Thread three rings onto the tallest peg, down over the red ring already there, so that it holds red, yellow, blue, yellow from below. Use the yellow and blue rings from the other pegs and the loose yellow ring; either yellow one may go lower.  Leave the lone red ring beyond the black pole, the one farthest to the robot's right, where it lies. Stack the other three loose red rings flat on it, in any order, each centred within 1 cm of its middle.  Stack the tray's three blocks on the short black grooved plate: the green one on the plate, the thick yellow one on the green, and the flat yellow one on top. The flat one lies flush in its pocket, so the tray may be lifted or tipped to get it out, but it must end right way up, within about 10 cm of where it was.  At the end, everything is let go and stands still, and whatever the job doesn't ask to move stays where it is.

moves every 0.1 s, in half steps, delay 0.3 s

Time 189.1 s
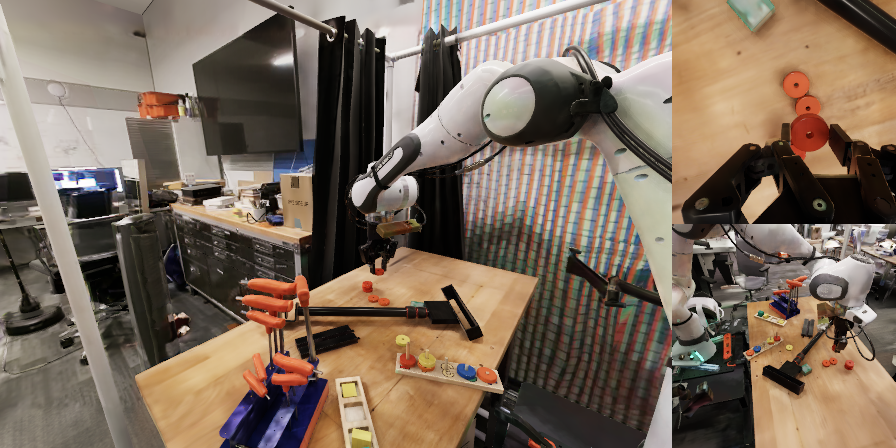C514 R532590459502600502412502453036e575482353

R456544543495486504490
R457546534495486504490
R459544528495488504490
R461538522495488504490
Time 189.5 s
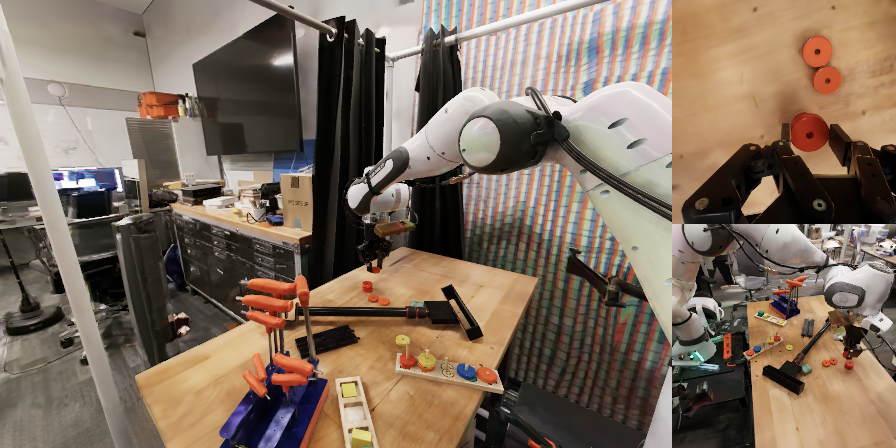C514 R531594470502600502415503448036e573491362

R462532513495492504490
R464526507495494504490
R464522500495496504490
R465520498495496504490
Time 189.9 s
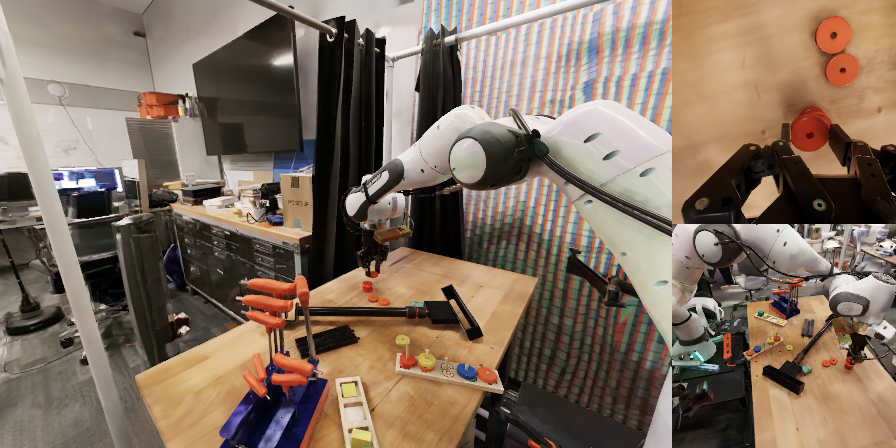C514 R530600474502600502417503444036e572496366

R465520495495496504490
R466522496495496504490
R467518495497496505490
R466512496497496505490
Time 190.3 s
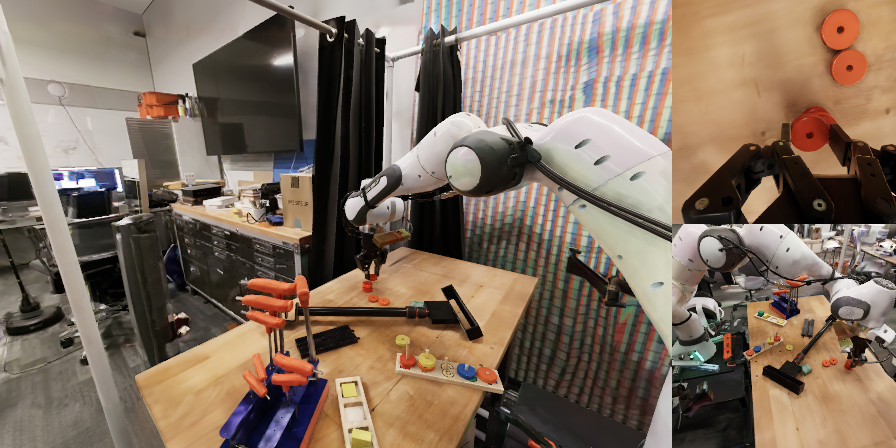C514 R530604474502600501417503444036e571499367

R466508496497496505490
R465504498498498506490
R466504496497498505490
R466504496497498505490
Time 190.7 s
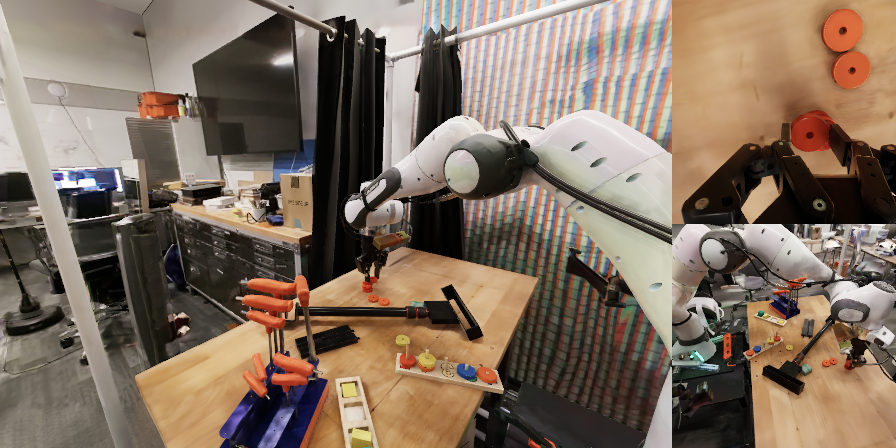C514 R530605474503600501418503443036e571500368

R472504498
R482504498
R492502497
hold
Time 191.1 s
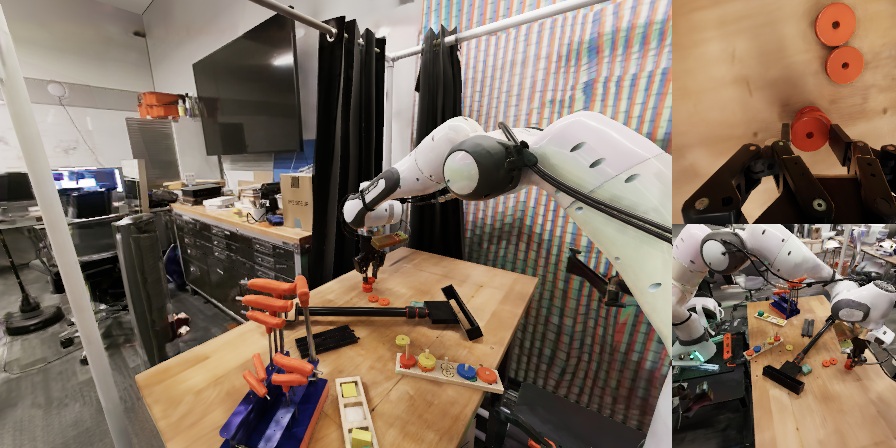C514 R526605474500600500418500443036e571501368

hold
hold
hold
hold
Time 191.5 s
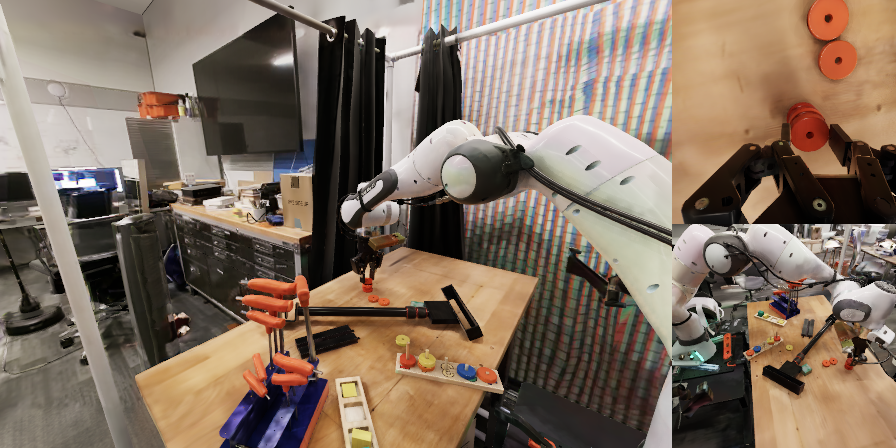C514 R525606474500600499418500443036e570502368

hold
R503500499500500500515
R503500499500500500515
R503500499500500500515
R503500499500500500509
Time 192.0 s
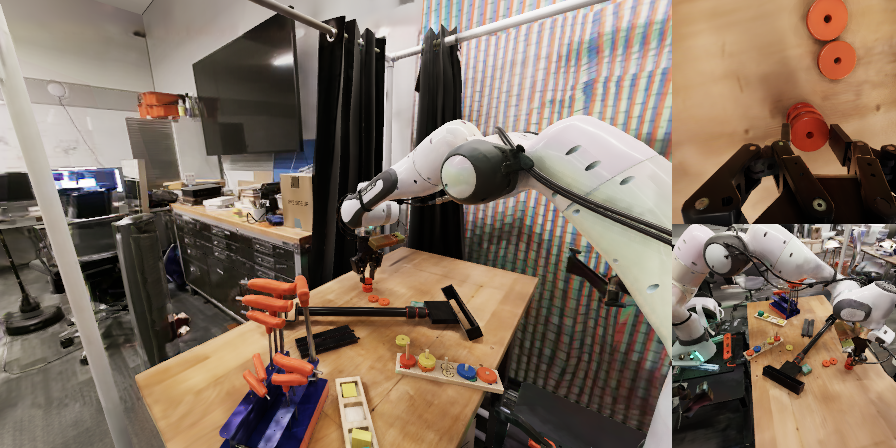C514 R525606474500600499418500443036e570502368

hold
hold
hold
hold
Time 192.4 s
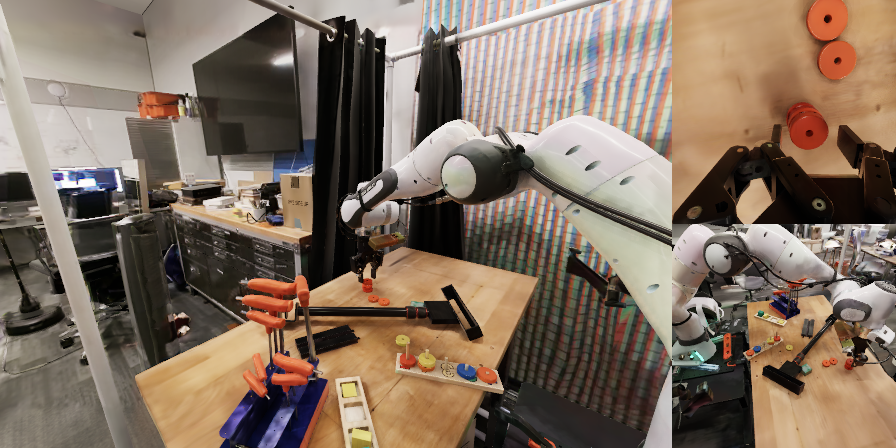C514 R526606474500600499418500443050e570501368

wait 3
R501478491500492500500
R504456483500484500500
R509452455500472500500
R515452428500460500500
R521466403501454498500
R523476389501452498500
R520486407504462498500
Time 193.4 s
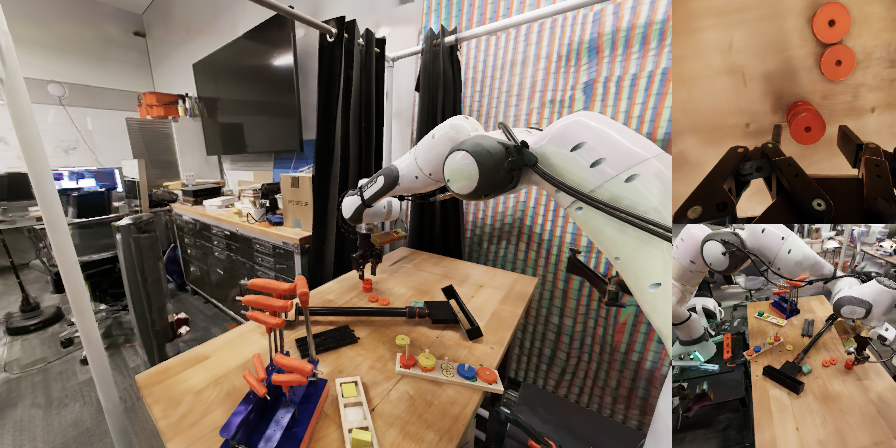C514 R526601472499600499425499434050e571498366

R522490404504462498500
R523492402506460499500
R521492417506466499500
R522490411506464499500
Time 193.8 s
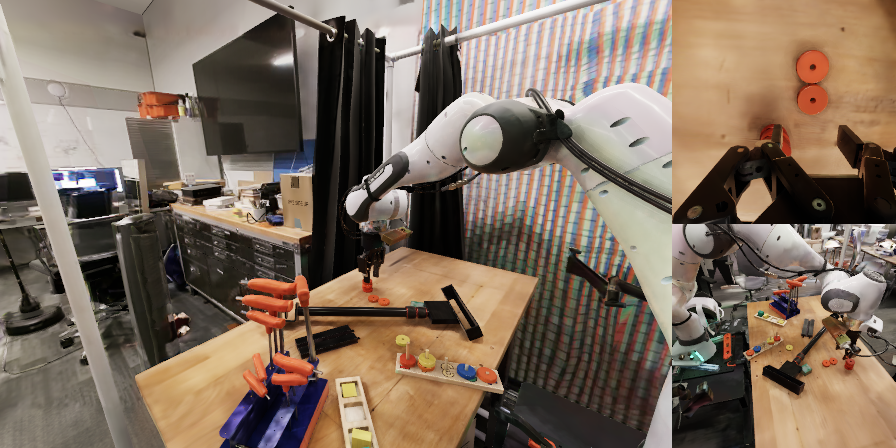C514 R528599459500600497440497420050e575488359

R525488408507460500500
R522488423507466500500
R522488415507474500500
R524486412508480498500
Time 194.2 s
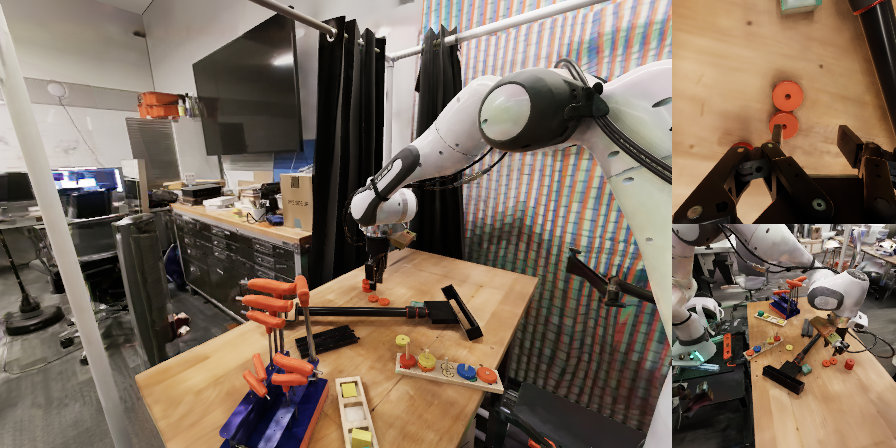C514 R531600446500600497458497409050e578480352

R522488411508484498500
R524486405508488498500
R522486401507492500500
R523486399507494500500
